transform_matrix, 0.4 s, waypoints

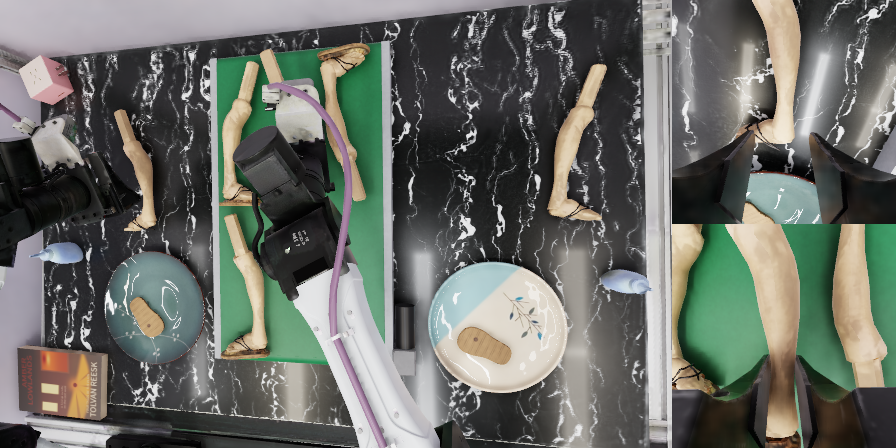R 545 -21 101, 61 25 -76, 12 -97 -22, 20. L 495 308 92, 35 6 -94, 18 -98 0, 47. Camera 453 -198 705, -1 20 -98, -1 -98 -20
right matrix: 0.787 0.116 0.606 0.545 -0.048 -0.968 0.247 -0.021 0.615 -0.224 -0.756 0.101; gripper: 0.020
left matrix: 0.921 0.178 0.346 0.495 0.167 -0.984 0.063 0.308 0.352 0.000 -0.936 0.092; gripper: 0.047

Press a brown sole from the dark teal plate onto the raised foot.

right matrix: 0.798 0.095 0.595 0.553 -0.057 -0.971 0.230 -0.021 0.600 -0.218 -0.770 0.064; gripper: 0.001
left matrix: 0.923 0.174 0.342 0.494 0.162 -0.985 0.065 0.307 0.348 -0.005 -0.937 0.092; gripper: 0.046
